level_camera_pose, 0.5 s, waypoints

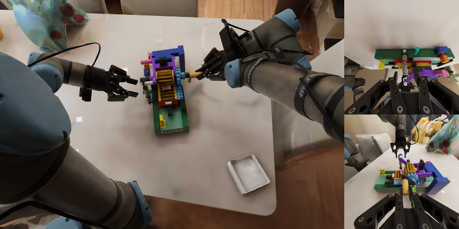R 48 614 481, -82 57 -8, -10 0 100, 19. L -188 625 442, 81 58 8, -10 0 99, 52. Camera 758, -7 88 46, 100 8 0
R512654370418557492490500600019 L453656360581558508490500599052

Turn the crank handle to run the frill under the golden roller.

R512656369418557492490500599000 L453657361581558508490500599052
